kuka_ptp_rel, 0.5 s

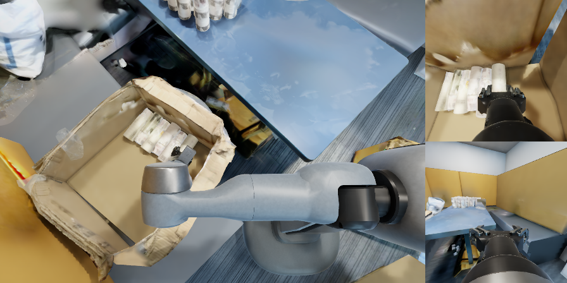R joints -93 70 101 118 29 -29 -75, 305 -441 444, 89 39 -25, 41 -91 2, 103. L joints 54 2 49 -85 -54 -15 -4, 243 602 39, 50 1 -87, -53 -79 -31, 50. Camera -23 470 1091, 28 0 -96, -1 -100 0

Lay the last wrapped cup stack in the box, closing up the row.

L: PTP_REL {A1 -0.01, A2 0.03, A3 0.00, A4 -0.04, A5 -0.15, A6 -0.14, A7 -0.01}
L: GRIP(65.4)
